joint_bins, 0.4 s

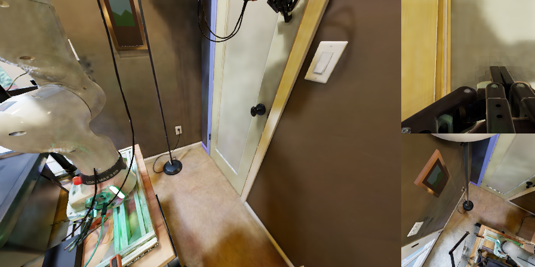R joints -23 7 22 -91 -8 142 9, -37 -761 1287, -5 -69 -72, 100 -9 2, 0. Camera -419 -138 1221, 69 -41 -59, -52 -85 -1

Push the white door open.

126 104 129 101 140 133 124 1
